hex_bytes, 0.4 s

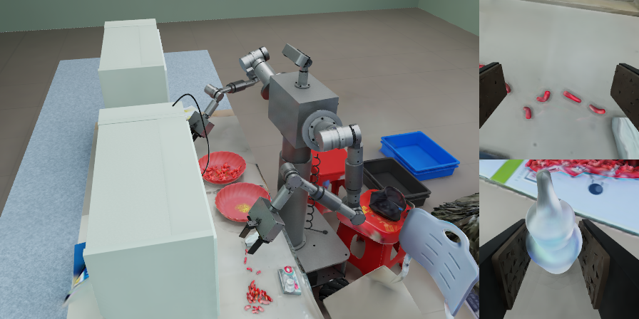R -275 1179 1880, -58 72 -39, -56 0 83, 30. L 30 1131 1109, -54 82 -19, -35 -1 94, 78. Camera 1255, 0 56 83, 100 0 0

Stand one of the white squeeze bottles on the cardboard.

7338118C78098067FDFFF800800800800800800002
